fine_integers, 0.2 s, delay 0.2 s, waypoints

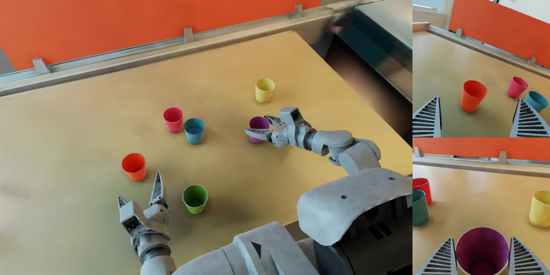R 512 -194 80, 81 28 -52, 33 -94 0, 90. L 357 263 169, 93 1 -37, 13 -94 31, 119. Camera -57 209 903, 56 -20 -80, -34 -94 0
51228,-19367,7951,-25721,-4400,-14416,8967,35653,26316,16930,24156,4322,16467,11901

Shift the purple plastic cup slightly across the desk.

51127,-19234,7875,-25727,-4282,-14439,5598,35653,26316,16930,24156,4322,16467,11888
